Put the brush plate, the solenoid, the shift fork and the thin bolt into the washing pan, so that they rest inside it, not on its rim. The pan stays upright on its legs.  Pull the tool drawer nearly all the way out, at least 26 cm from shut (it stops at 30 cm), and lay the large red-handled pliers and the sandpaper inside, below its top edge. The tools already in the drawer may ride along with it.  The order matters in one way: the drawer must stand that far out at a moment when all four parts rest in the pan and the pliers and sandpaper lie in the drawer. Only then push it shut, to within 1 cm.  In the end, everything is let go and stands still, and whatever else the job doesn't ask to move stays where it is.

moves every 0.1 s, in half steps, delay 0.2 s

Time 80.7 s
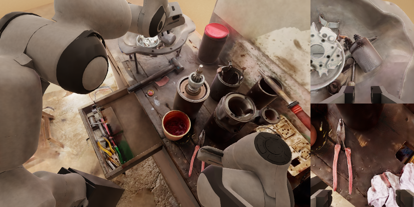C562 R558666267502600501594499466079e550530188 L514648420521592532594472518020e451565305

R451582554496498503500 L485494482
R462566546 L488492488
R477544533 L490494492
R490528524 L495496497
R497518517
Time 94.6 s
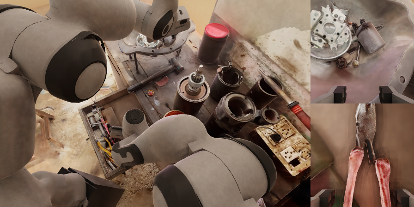C562 R470718306483599500598517490072e527583247 L519644402506596528594485531040e455557295

R516418477498502500506 L495598416496472521500
R533400455498506498505 L480628459499474518500
R546384439497512496500 L475646486501474518500
R574366413497518494500 L481640508504478513500
R597354395497522492500 L489630518506480511500
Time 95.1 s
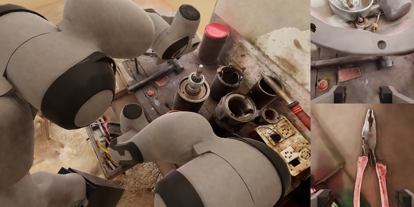C562 R471707307484599501598516488076e529573243 L520659382489597522588499547040e462556287

R623354384497522492500 L496600521508484509500
R641360381497522492500 L503572526508488509500
R655370382495520495500 L511538526507494505500
R658378384495518495500 L515516528509496502500
R660386385495514497500 L517504525509498502500
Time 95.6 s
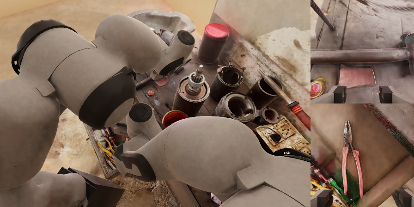C562 R488685296490599503596511476076e536552228 L516679381482596520583504556040e467564290

R660392387495510497500 L516500523509498502500
R661396389497508496500 L514502522507500503500
R659398392497506496500 L514504520507500503500
R657400392499506496500 L513506516
R655402392499506496500 L510508510
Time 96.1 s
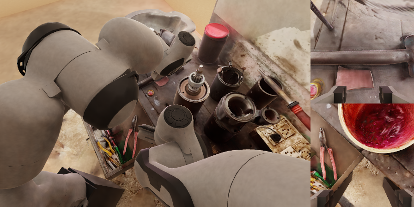C562 R515667283492600501594507467076e545535205 L516678383482596522583503556040e469566291

R655404392502508498500 L505508505
R656406394502508498500 L501504504
R654408395502508500500
R650412395502506500500 L498496498
R646416396502506500500 L497496496
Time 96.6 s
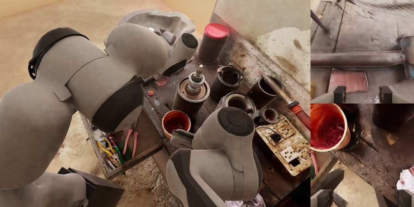C562 R543649271496600499592503461076e546528178 L518680385480595524583503556040e471568290

R642418399502504500500 L499496496
R640422399502504498500 L499498494
R637426402503504495500 L499498494
R624434408 L499496496
R609440417502500498500 L499496496
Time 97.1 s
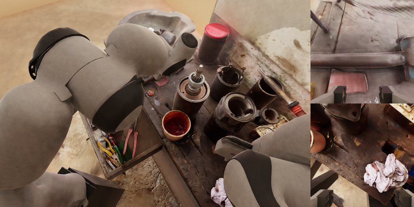C562 R571632258497600498589501454076e543530157 L518680385481595524583502556040e471568290

R587450429 L497496496
R571458442502498500500 L497496496
R541476458 L497496496
R515490471502494502500 L499496496
R498500476500492502500 L499496496
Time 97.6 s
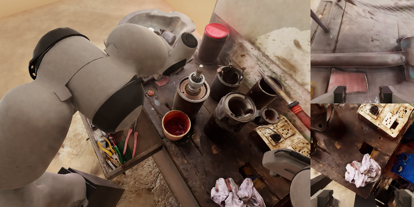C562 R590621249499600498587500450076e540533148 L518680385481595524582503557040e471568290

R490504479500492502500 L499498496
R490504479500492502500
R490504479500492502500
R491504481502492502500 L497502496
R493504483 L497502496
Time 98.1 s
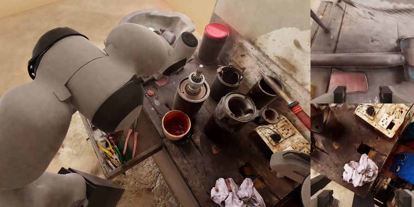C562 R591621248499600497587500452076e539533147 L518679385481595524582503557040e471568290

R492506487
R492506491
R493504497
R496502503
R497502507
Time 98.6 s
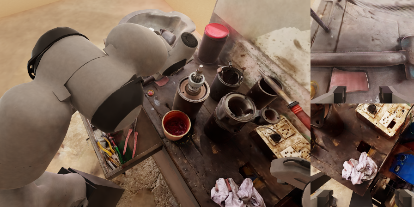C562 R590621245499600498589500454076e537534145 L518680384481595523583503556040e471568290

R499502508
R499502508
R501502508
R501502506
R501502504
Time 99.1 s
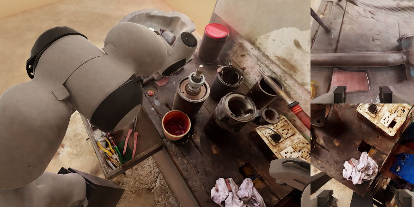C562 R590621245499600499589501454076e537534144 L517679384481595523583503556040e470568290

R501502504
R503502504
R503504504
R502504502 L499524504495500495500
R502504502 L496550509490500490500
R500504502 L492568512490500492500
R500504502 L491578518495500497500
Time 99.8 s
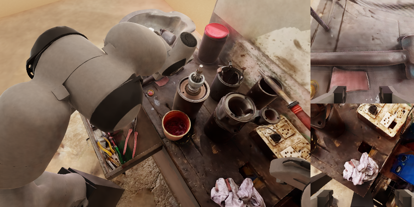C562 R590621245499600499589501454076e537534144 L518681384483596521583502556040e470568291

R500502502 L495576517
L505568515
L513552514
L515538518
L514526520
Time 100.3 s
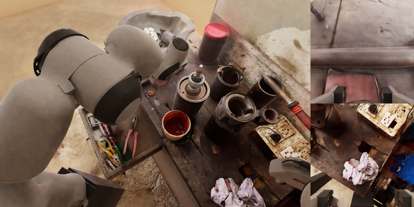C562 R590622245498600499589501454076e537534145 L514691384485597518583502556040e469572295

L514518520
L511516518
L511516518
L511516518
L511516518
L511516516502500500460
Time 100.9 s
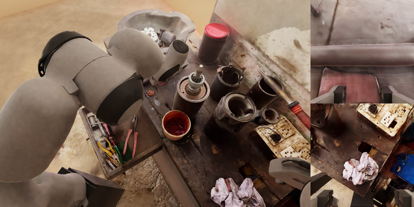C562 R590622246498600499589501454076e537534145 L515692384485597518583502556040e470574296

L508512513500498500460
L505506507500498500478
L503504506500500500488
L498508502500500500490
L498510500500500500490
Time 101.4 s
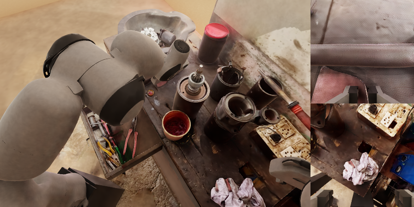C562 R590621246499600499589501454076e537534145 L516693386485597519583502556010e471576296

L498510500500500500490
L498494498
L497480496
L497452494
L496424491
L496412487
L493406483500500502494
L488428480
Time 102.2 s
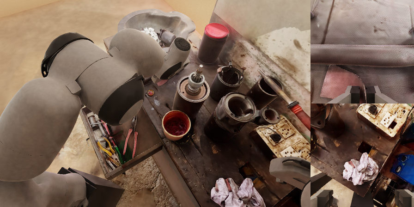C562 R590621246499600499589501454076e537534145 L517688387486597519582501557004e470574296

L484450477
L481464475
L481472473
L481472475
L481470475
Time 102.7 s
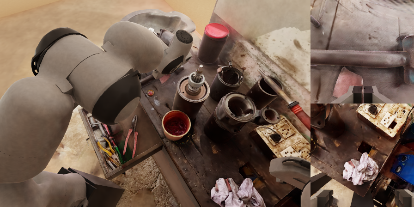C562 R590621246499600499589501454076e537534145 L518683388487597519582500557003e469570294

L482472477
L482478479
L485488484
L488500492
L492506499
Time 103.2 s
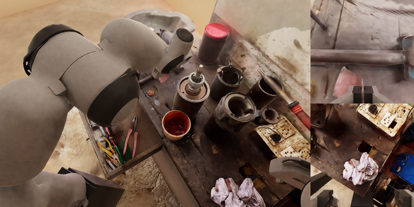C562 R590622246499600499589501454076e537534145 L517679385485597519582501557003e468567292

L499508504
L503508506
L505504507
L505504507
L505504507
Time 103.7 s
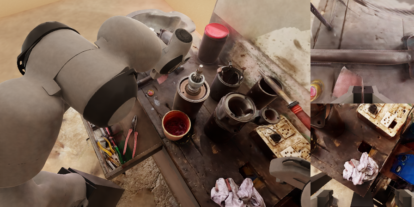C562 R590621246499600499589501454076e537534145 L515679384484597518583503556003e468566292

L505504507
L505504507
L505504507
L505504507
L505492503
L502478502
L487468482498506500498
L471460463496510501498
L439462424494520501498
L410466388490530500498
